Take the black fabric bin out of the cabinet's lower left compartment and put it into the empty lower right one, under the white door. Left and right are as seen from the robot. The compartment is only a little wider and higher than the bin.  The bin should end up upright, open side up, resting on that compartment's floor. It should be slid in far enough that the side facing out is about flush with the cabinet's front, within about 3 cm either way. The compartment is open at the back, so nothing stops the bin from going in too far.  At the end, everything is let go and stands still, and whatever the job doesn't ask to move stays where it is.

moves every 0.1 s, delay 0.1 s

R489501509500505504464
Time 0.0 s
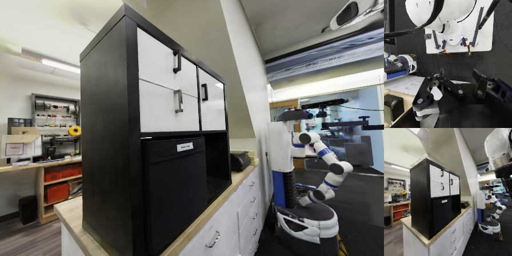C497 R593495299534594509442528424088e682434255

R477502518501510508464
R471503523500511510467
R472503521500510510478
R473502520500511510488
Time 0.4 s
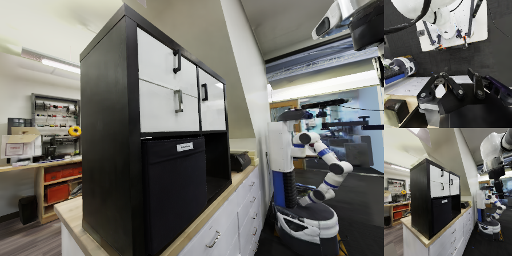C497 R585496305525597506431523431064e678432256

R474502521500511510500
R473503522500510509500
R473502521500511509500
R473502520500511510500
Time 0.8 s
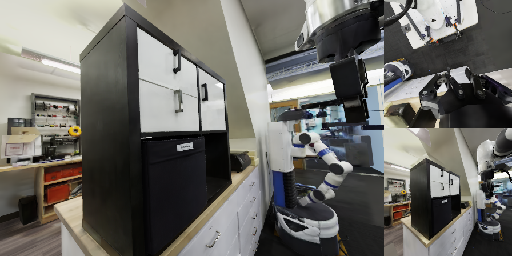C497 R572497315510599503417510446052e673430258

R472502521501511510500
R473503522501511510500
R473503521500510509500
R473502521500510510500
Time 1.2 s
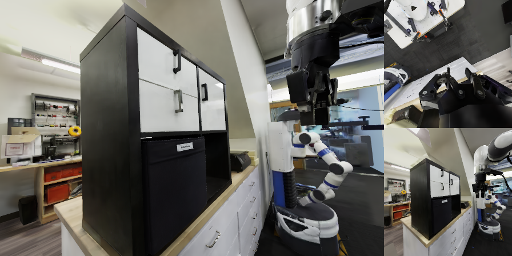C497 R561498324495600504408497460052e668428260

R472502521500511510500
R473502521501511510500
R473503522501511509500
R473503522500511509500
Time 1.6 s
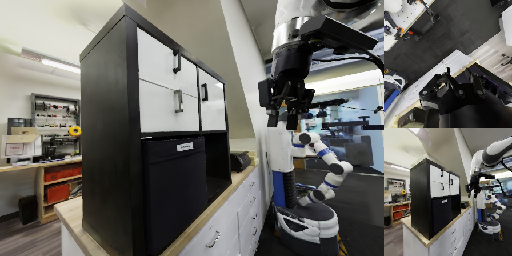C497 R549499333481598506404483476052e663426264

R472503521500510510500
R472502522501510510500
R473502521501511510500
R473502521500511510500
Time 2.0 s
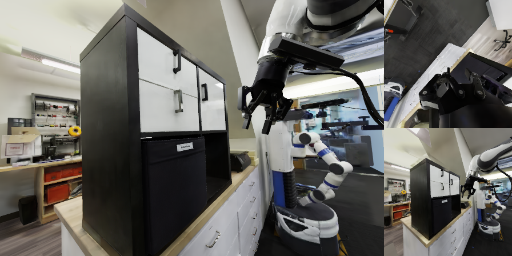C497 R538500342469594511405469492052e657425268

R473502522500511510500
R473502522501511509500
R472502521501511509500
R472502522501511510500
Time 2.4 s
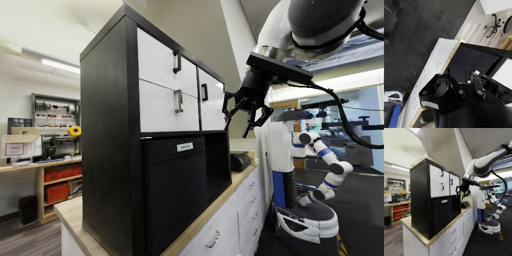C497 R527500351458589518411456507052e650424273

R473502523501510510500
R473503522501510510500
R472502522500511509500
R472502523501511509500
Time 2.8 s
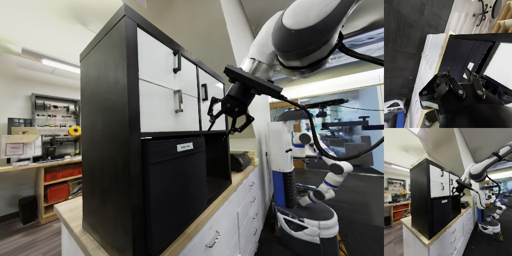C497 R517501359449582525419444519052e644424279

R472502523501511509500
R475502520501510509500
R479501517501508507500
R484500514501507506500
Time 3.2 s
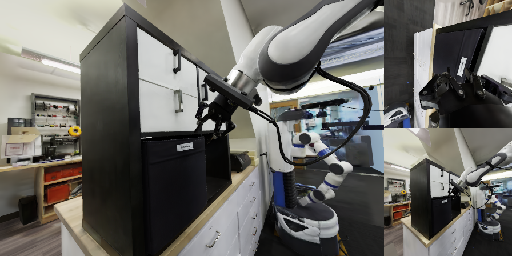C497 R504502369443574535433433532052e635426288

R491500508500504503500
R492501506500503503500
R492499507500503503500
R491501508501503503500
